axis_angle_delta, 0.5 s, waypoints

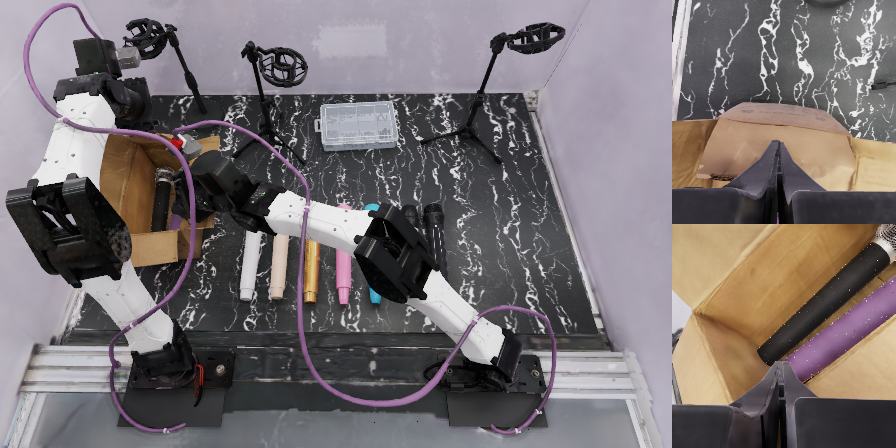R 294 330 148, 32 89 -33, 79 -44 -42, 0. L 473 406 193, 64 12 -76, 19 -98 0, 0. Camera -131 -17 834, 49 2 -87, 1 -100 -2

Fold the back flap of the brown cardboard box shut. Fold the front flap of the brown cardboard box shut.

right position: -0.4 -0.3 2.4; rotation: -0.94 0.35 0.03 2.2
left position: -4.3 -0.1 -3.4; rotation: 0.02 -0.23 0.97 2.8
